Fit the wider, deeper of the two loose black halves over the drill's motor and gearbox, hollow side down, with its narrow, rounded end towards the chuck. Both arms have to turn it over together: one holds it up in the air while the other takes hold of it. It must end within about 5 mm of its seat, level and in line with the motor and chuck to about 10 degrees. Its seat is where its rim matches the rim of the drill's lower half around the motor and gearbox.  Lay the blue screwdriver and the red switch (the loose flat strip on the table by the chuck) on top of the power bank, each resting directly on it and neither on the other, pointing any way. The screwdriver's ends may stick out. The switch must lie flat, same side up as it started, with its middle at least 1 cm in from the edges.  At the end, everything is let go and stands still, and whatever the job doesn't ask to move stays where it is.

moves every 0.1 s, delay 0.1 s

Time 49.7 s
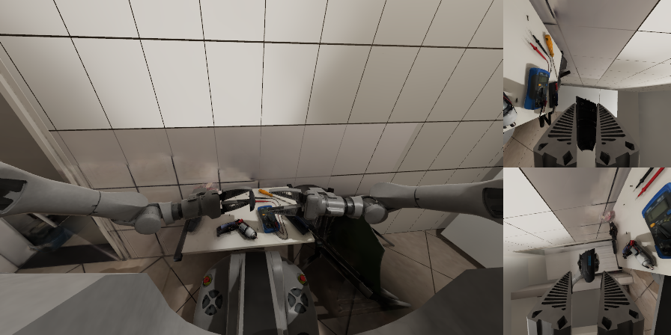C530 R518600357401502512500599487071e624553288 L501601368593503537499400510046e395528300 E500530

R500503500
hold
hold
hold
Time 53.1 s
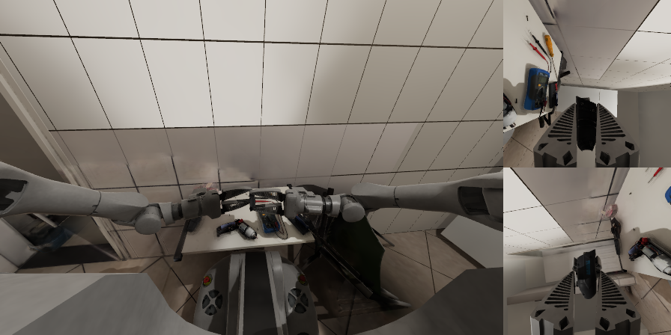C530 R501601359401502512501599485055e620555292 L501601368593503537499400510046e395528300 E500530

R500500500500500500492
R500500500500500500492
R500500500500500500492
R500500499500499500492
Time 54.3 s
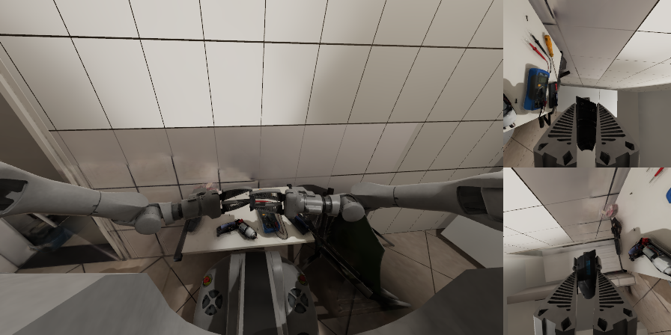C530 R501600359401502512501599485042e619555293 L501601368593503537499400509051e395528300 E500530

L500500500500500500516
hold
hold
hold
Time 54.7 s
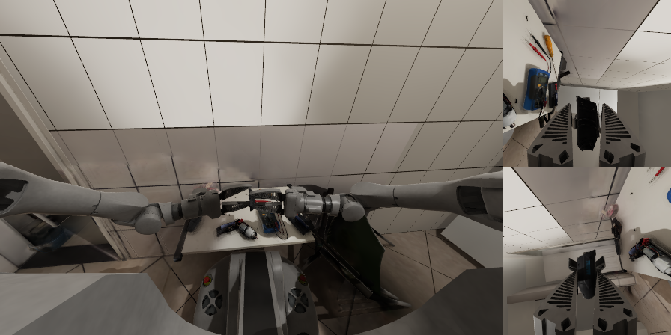C530 R501600360401502512501599485042e620555293 L501601368593503537499400509072e395528299 E500530

hold
R508502498501499498500 L486499495
R516504497501498496500 L472499490
R522503499502498495500 L464498489
R514500501502499497500 L477497495
R504503502504497493500 L477499501502500503500
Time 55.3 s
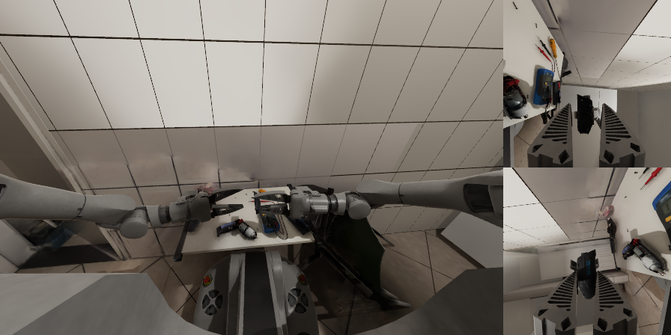C530 R506602358401507509506599487042e621553292 L492602364593503536500400510072e392527295 E500530

R499507501507494487500 L471502502505502506500
R496507502508492485500 L472502507508504510500
R495507502508492485500 L480502509510505513500
R494508502509492485500 L485501512512506514500
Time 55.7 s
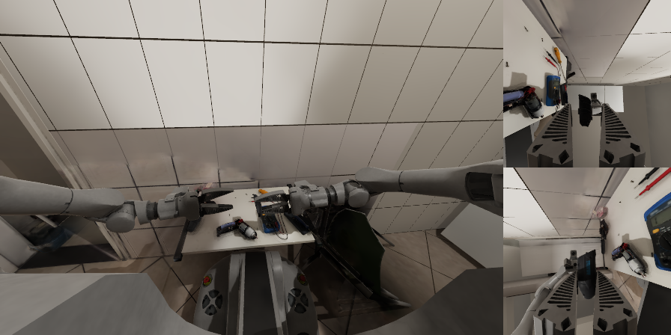C530 R506607359403524503524597497042e620549295 L482603364594511533511401501072e391524294 E500530

R493507502509491485500 L485501514512506514500e504482505
R493508501508491485500 L486502516512506514500e506482507
R492507501509491485500 L487499519513506514500
R493508501509491485500 L487501518512506514500
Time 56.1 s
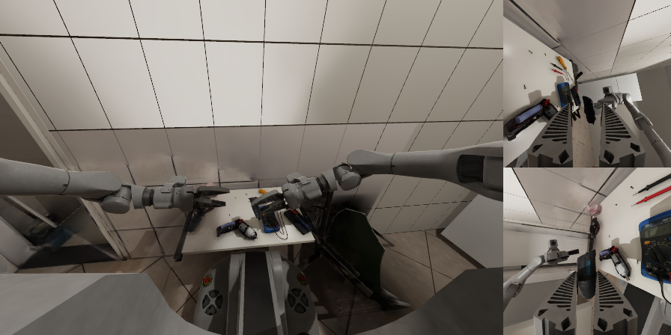C530 R505612359411545496545589512042e617544301 L476606369593525527530406484072e392517295 E500530

R493508501508491485500e489491515 L486502517512506514500
R493509500508492484500e488492515 L486502517512506514500
R493511498508492485500 L487503517512506514500
R492508498508491486500 L487502517512506514500
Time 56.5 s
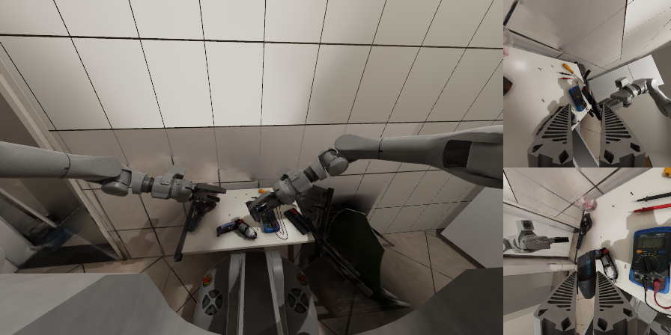C530 R503618360424565493561574528042e613540308 L470608374589540523546418467072e393512296 E500530

R492509500508491485500 L487502517512506514500
R493510499508491484500 L487502518512506513500
R493509499508491484500 L487502517512506513500
R493509499508491485500 L486503516512506514500
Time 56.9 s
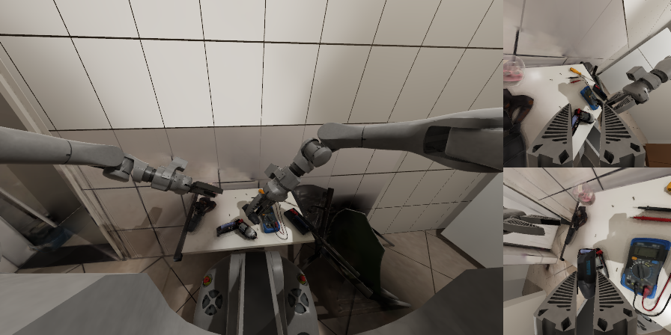C530 R501623361441581494572555543042e605535315 L465611380581554523557435450072e394508297 E500530

R492510499507491485500 L487502515512507514500
R492510498507491484500 L489501515512507514500
R494510500508491484500 L489502516512506513500
R494510501508491485500 L489502515512506513500
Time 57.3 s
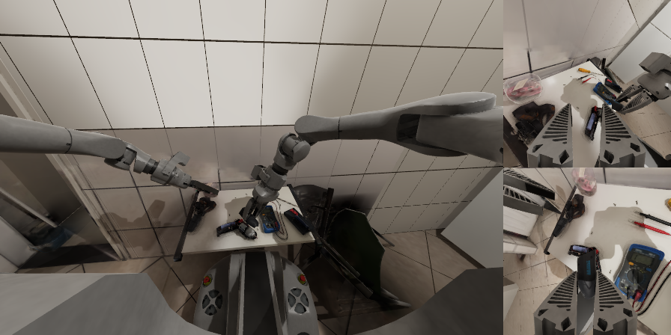C530 R499628361461592498575533557042e594530322 L458613386571566526563457436072e395504297 E500530

R494510501508492485500 L488503515512507514500
R494509501508492485500 L490501514511507513500
R494507502507493487500 L492500513510506511500
R495505501505495490500e474500505 L495500509507504508500
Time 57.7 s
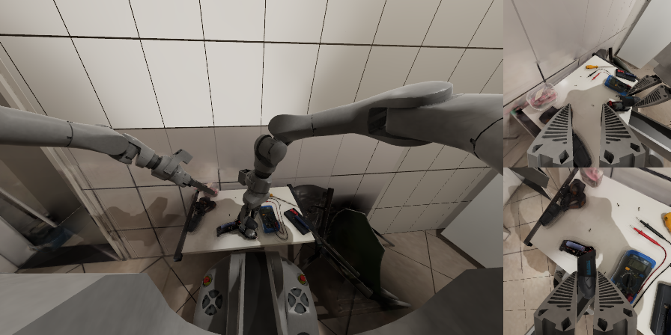C530 R497632362482598506573510568042e581527326 L452615391559574531563480425072e396501297 E500530

R498506500503497495500e486505502 L497499507506503506500
R499509497 L497500506505503505500
R500509499500499499500 L497499505504502504500
R499508499 L497500504503502504500
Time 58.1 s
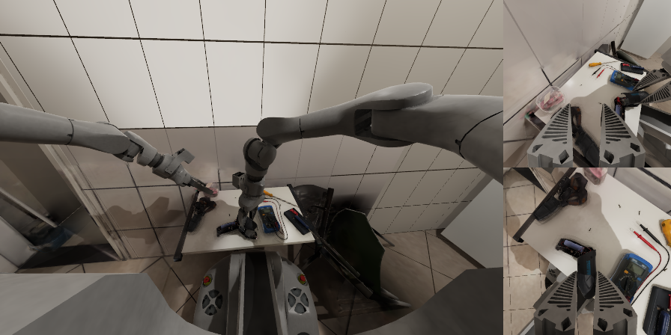C530 R496635362488599509570502571042e575527327 L450616394554577534561492421072e396499296 E500530

R501508499501500499500 L498499504503502504500
R502508499 L498500504504502504500
R501508499500500498500 L498500504504502503500
R501505500 L500499502
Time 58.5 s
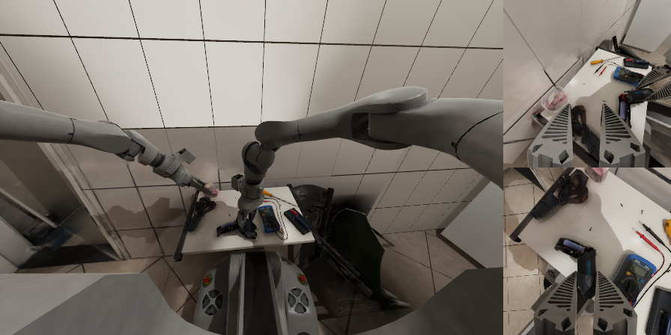C530 R496637362488599510570501571042e574529327 L449617396550579536559499420072e396499296 E500530

R501502499
R502502498
R503502498
R503501498
R503501498
R502501499
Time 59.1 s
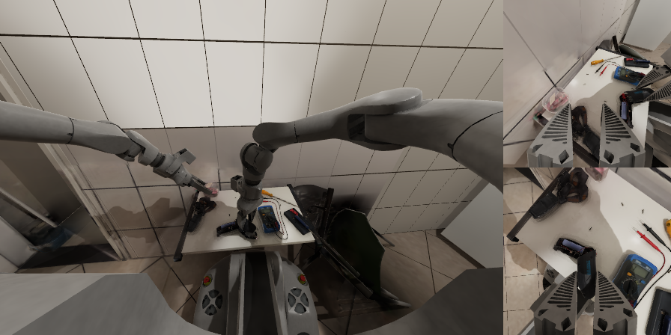C530 R496638362489599510570501571042e573529327 L449617396550579536559500419072e396498296 E500530

hold
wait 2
R500503499
R500506499
R499507500
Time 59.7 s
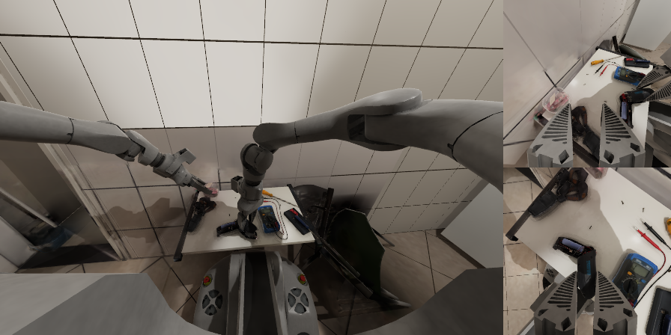C530 R496639362490599509570501571042e573530327 L449616396550579536559500419072e396498296 E500530

R498507502
R498507502
R498507502
R498505502
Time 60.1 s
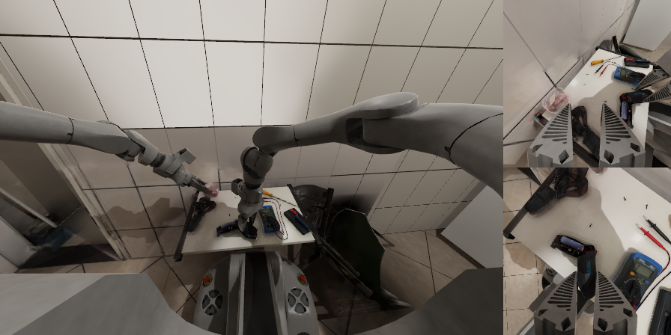C530 R496642362490599509570501571042e573531327 L449616396550579536559500419072e396498296 E500530

R498502502
R498501502
R498500503
R498500503
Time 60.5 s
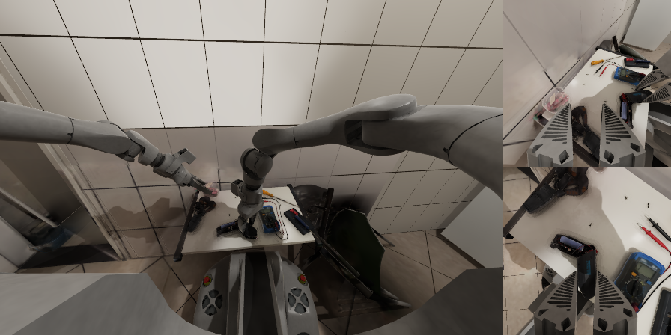C530 R496643362490599509570501571042e572532327 L449616396550579536559500419072e396498296 E500530

hold
hold
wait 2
R500503500
R500506500
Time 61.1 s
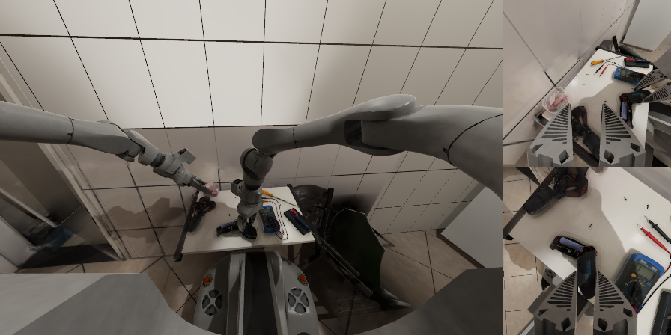C530 R496643362490599509570501571042e572532327 L449616396550579536559500419072e396498296 E500530

R500505500
R500504499
R500504499
R500505499
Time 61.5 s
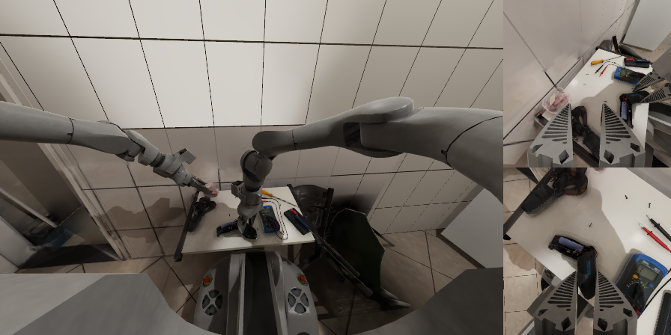C530 R496645362490599509570501571042e572533327 L449616396550579536559500419072e396498296 E500530

R500505500
R500503500
hold
hold
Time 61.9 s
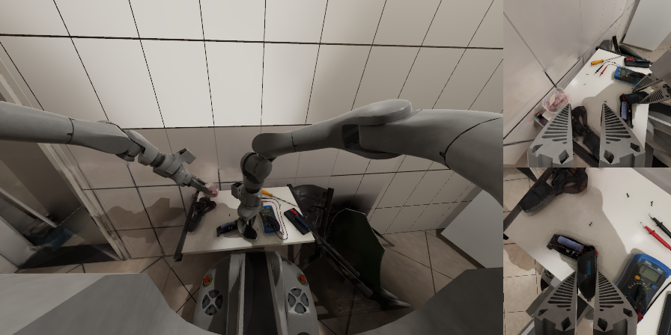C530 R496646362490599509570501571042e572534327 L449616396550579536559500419072e396498296 E500530

hold
R501500500500500500530
R501500500500500500530
R500500500500500500518
hold
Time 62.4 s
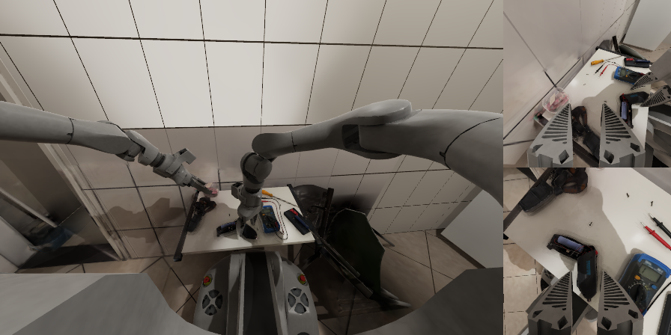C530 R496646362490599509570501571069e572534327 L449616396550579536559500419072e396498296 E500530

hold
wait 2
R503480497
R506460495
R507447496
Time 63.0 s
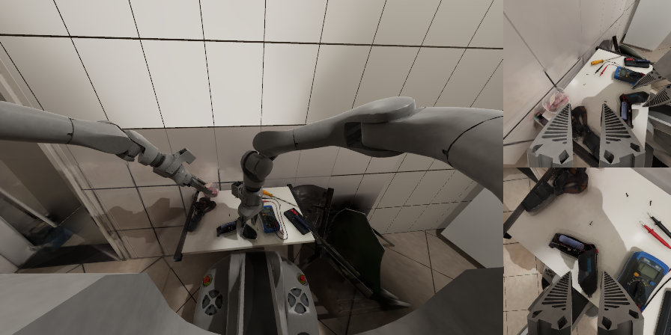C530 R497642361490599509571501571070e573531327 L449616396550579536559500419072e396498296 E500530

R507446497
R504466500
R502486502
R501496499
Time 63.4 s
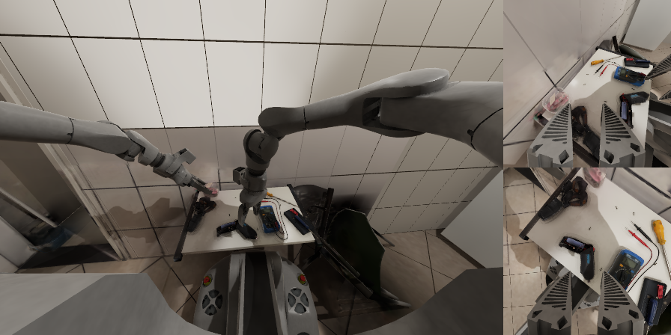C530 R499627360490599509571501571070e577522327 L449616396550579536559500419072e396498296 E500530

R500497499
R500497499
R500497499
R499498499
hold
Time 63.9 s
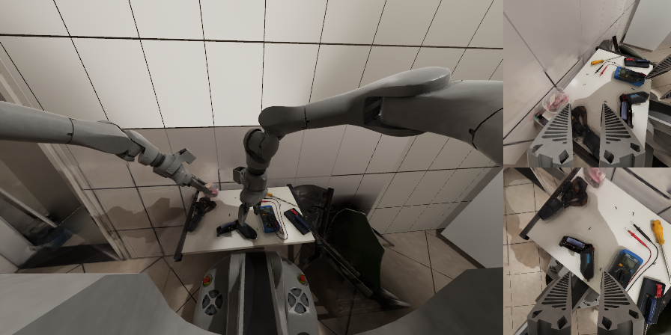C530 R499626360490599509570501571070e578521327 L449616396550579536559500419072e396498296 E500530

hold
hold
hold
hold
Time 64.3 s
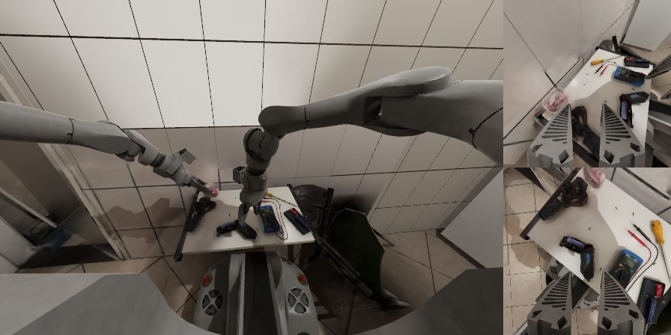C530 R499626360490599509570501571070e578521327 L449616396550579536559500419072e396498296 E500530

hold
hold
hold
hold
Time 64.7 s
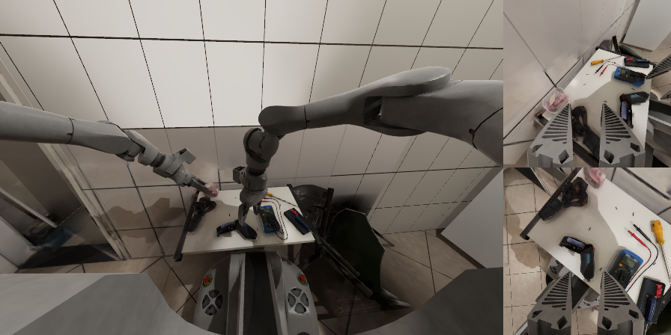C530 R499626360490599509570501571070e578521327 L449616396550579536559500419072e396498296 E500530

hold
hold
hold
hold
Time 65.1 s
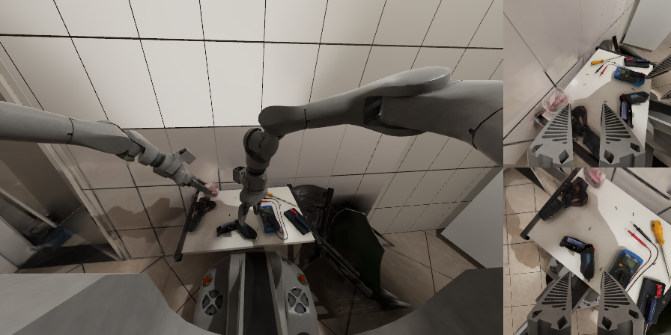C530 R499626360490599509570501571070e577521327 L449616396550579536559500419072e396498296 E500530

done
